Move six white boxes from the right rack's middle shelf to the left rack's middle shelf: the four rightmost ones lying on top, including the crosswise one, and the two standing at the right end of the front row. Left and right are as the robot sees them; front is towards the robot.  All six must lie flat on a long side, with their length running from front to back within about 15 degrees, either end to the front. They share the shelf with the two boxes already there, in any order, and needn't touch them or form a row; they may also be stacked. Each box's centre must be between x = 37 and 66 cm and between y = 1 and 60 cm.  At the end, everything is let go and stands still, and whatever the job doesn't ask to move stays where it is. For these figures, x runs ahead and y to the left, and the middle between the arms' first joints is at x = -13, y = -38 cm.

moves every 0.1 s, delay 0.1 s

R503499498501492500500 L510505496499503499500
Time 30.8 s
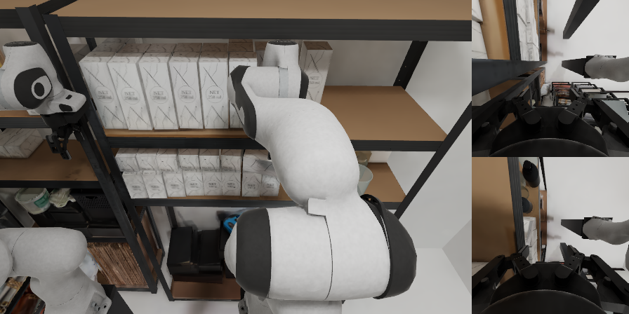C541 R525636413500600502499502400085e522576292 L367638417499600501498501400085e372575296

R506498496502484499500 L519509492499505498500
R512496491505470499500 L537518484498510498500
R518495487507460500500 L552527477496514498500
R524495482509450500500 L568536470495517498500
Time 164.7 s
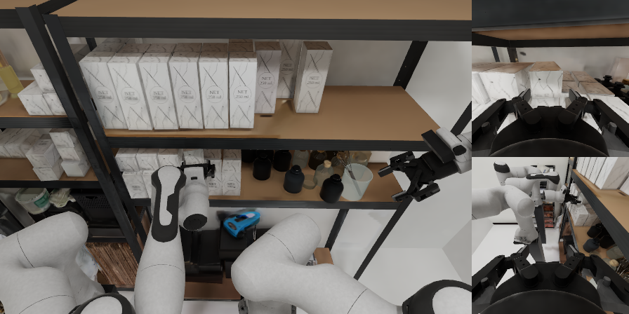C541 R601637375423564501501501600085e586625285 L457678449485516598599501515069e438645285

L494500498498480498463
L497501497497486498479
L499502498497492498488
L499502500497497498500
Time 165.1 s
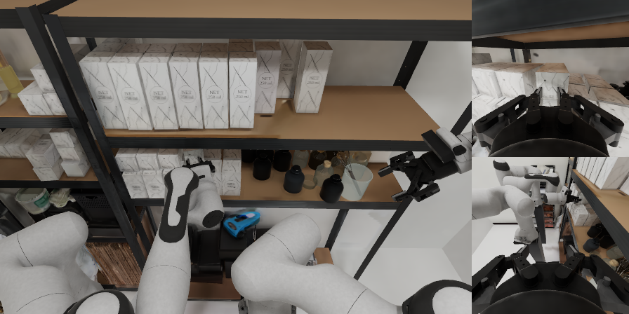C541 R601637375423564501501501600085e586625285 L456678448470515594595501530033e438643285

L498501501498498499500
L500500505
L504500509
L508500512
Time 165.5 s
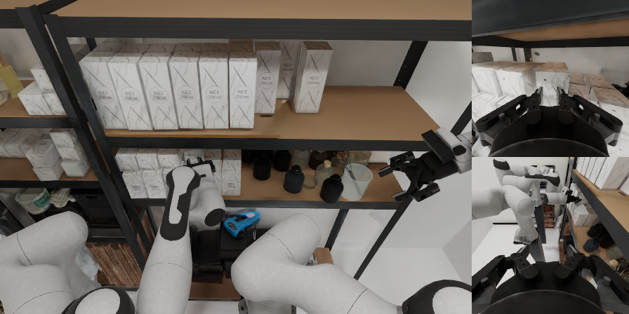C541 R601637375423564501501501600085e586625285 L456678449469516594595500531032e439642286

L511500514
L514500515
L515500514
L512500510
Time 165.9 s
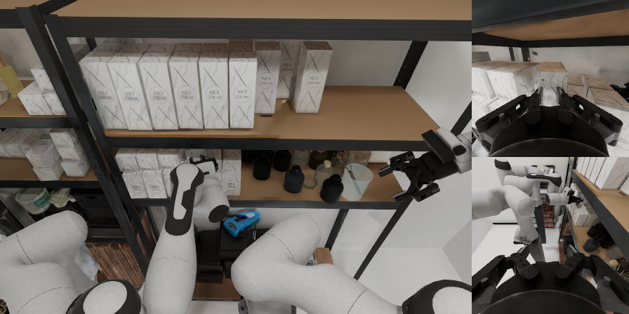C541 R601637375423564501501501600085e586625285 L459678453469517594595500532032e441642290

L507499506
L503499503
hold
L501499498
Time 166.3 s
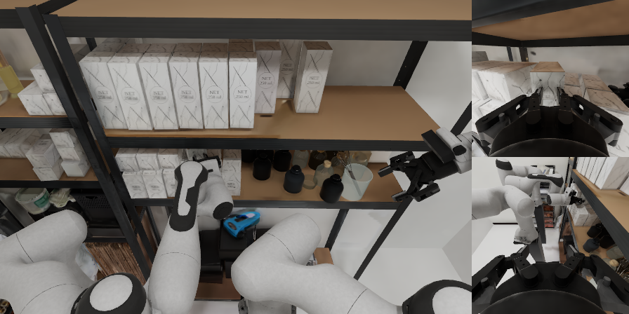C541 R601637375423564501501501600085e586625285 L461678454469517593595500532032e442642292

L502499496
L501500491499505500540
L500502485499511499540
L497502483499514499540
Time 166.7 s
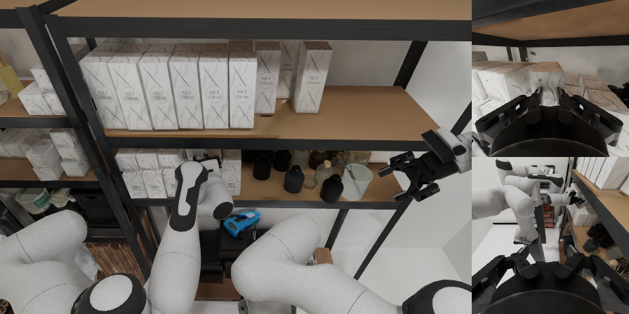C541 R601637375423564501501501600085e586625285 L462678454470517594595500530039e442642292

L490502482500514500540
L487500484501510501527
L489499487501506501515
L493498490502503501500
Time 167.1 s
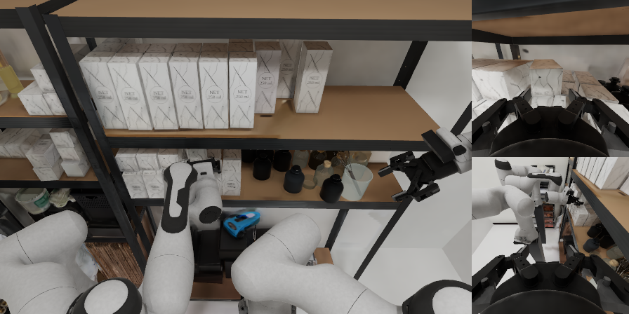C541 R601637375423564501501501600085e586625285 L461679452481519596598499519084e441642290

L497498492502503502500
L498498492502503501500
L497498493502502501500
L496498493
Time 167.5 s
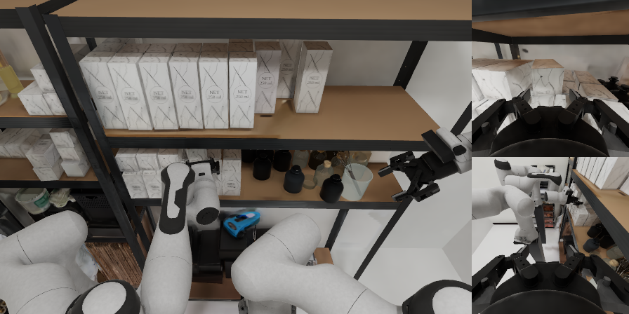C541 R601637375423564501501501600085e586625285 L461679451483519597598499518085e440642288

L496498495
L498498498
hold
L500499502
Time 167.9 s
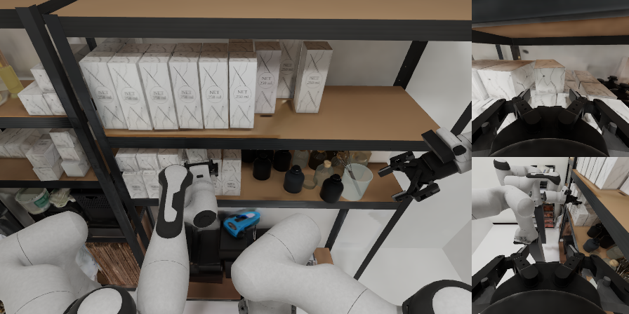C541 R601637375423564501501501600085e586625285 L460679449483518597599500517085e439642286

L501500502
L501501502
L501501501
L501501501
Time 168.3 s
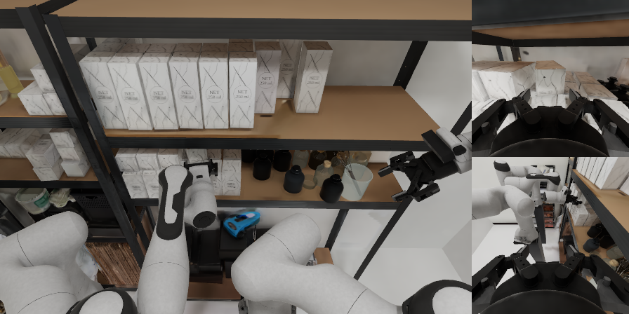C541 R601637375423564501501501600085e586625285 L460679449483517597599500517085e439644286

L502501501
L502501501
L502501501
L502501501
L502501501
L502501501
L502501501
L501501501
hold
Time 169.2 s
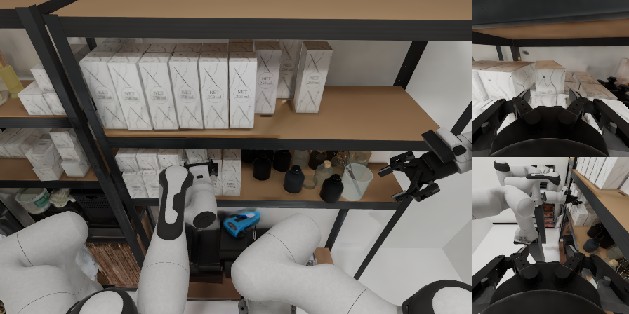C541 R601637375423564501501501600085e586625285 L460679449484517597599500517085e439644287

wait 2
L498502510501500501500
L497503518503499501500
L495502523503499501500
L495501526503500501500
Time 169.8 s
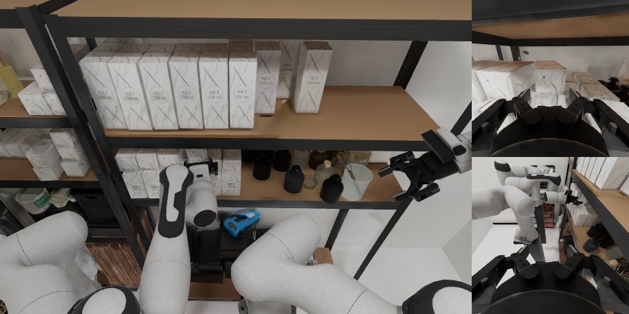C541 R601637375423564501501501600085e586625285 L459679452482517597598499518085e441644289

L496500521503501501500
L498499515503501501500
L500499508503501502500
L503499503503501502500
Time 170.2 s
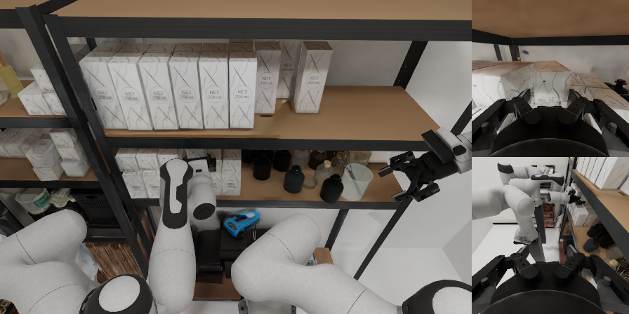C541 R601637375423564501501501600085e586625285 L458680458482517597598499518085e444646294

L508499502503501501500
L512498504
L510498505
L507498505
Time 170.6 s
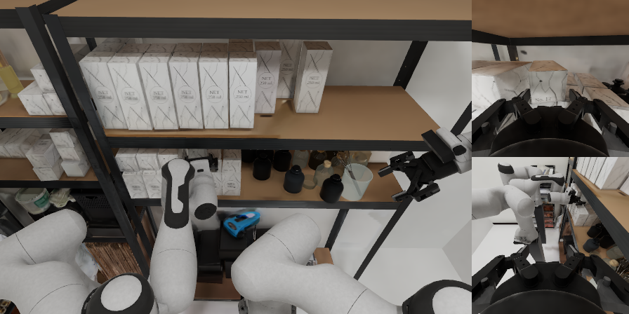C541 R601637375423564501501501600085e586625285 L460680458483517597598499517085e444646295

L501498508502494502500
L497498511502489502500
L496498511502488502500e505506510
L497499511501489501500e505504510
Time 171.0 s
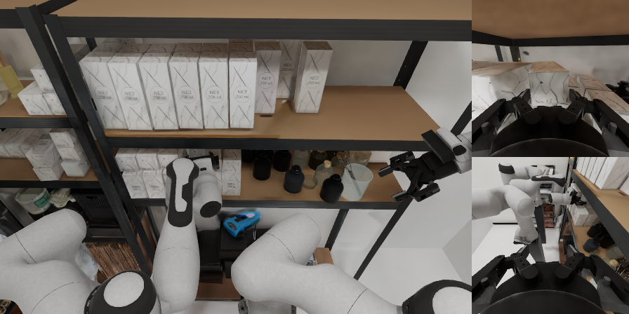C541 R601637375423564501501501600085e586625285 L459679460477515596597500523085e445646296

L498500507501493500500
L498501504500495500500
L498501501
hold
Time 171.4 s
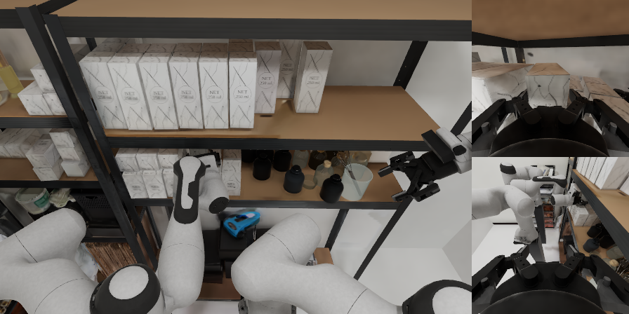C541 R601637375423564501501501600085e586625285 L459679463470514594595500530085e446646299

L499501498
L499501498
L500501498
hold
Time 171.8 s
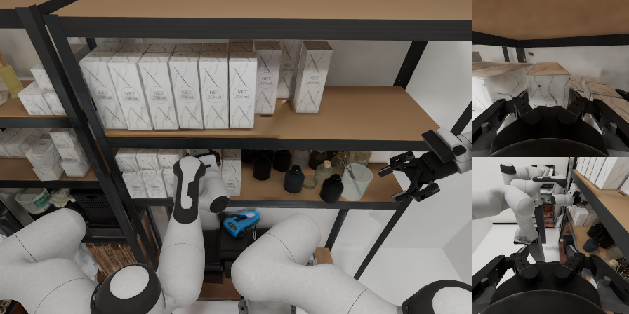C541 R601637375423564501501501600085e586625285 L459679463469515594595500531085e446646299

hold
hold
L500498499
L500498499
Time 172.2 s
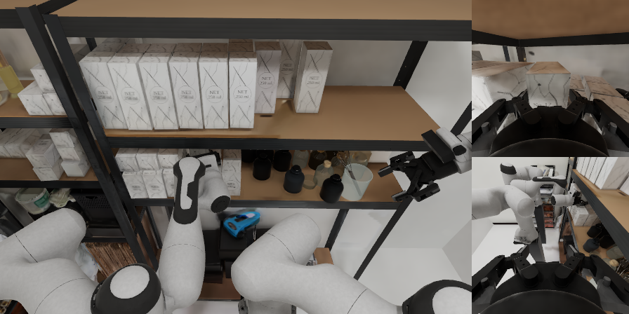C541 R601637375423564501501501600085e586625285 L459680463469515594595500532085e446647299

L500498499
L500499498
L500499498
hold
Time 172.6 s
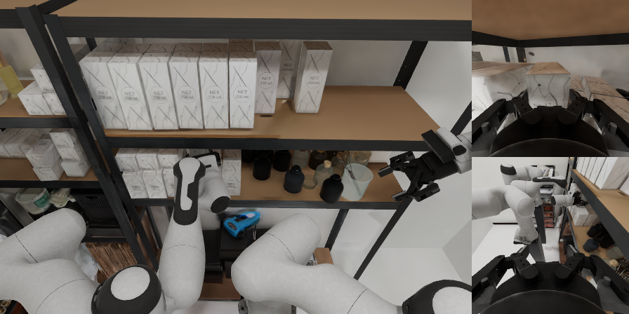C541 R601637375423564501501501600085e586625285 L459680463469514594595500531085e446647299

hold
hold
hold
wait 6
L499499500500500500470
